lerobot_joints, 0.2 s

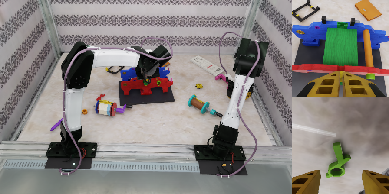R joints -22 118 85 -69 9 -36, 296 -456 32, -25 -8 -96, 25 -97 1, 50. L joints -57 106 86 -44 -40 -56, 328 4 161, 73 7 -68, 15 -99 5, 0. Camera -534 -14 820, 73 2 -69, 2 -100 0
{"right_j1.pos": -22.3, "right_j2.pos": 117.6, "right_j3.pos": 85.0, "right_j4.pos": -68.9, "right_j5.pos": 8.9, "right_j6.pos": -36.2, "right_grip.pos": 53, "left_j1.pos": -56.9, "left_j2.pos": 105.6, "left_j3.pos": 85.8, "left_j4.pos": -43.6, "left_j5.pos": -39.6, "left_j6.pos": -56.1, "left_grip.pos": 0}

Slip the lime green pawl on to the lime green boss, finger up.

{"right_j1.pos": -23.1, "right_j2.pos": 117.6, "right_j3.pos": 81.9, "right_j4.pos": -66.4, "right_j5.pos": 8.5, "right_j6.pos": -37.6, "right_grip.pos": 54, "left_j1.pos": -56.9, "left_j2.pos": 105.6, "left_j3.pos": 85.8, "left_j4.pos": -43.6, "left_j5.pos": -39.6, "left_j6.pos": -56.1, "left_grip.pos": 0}
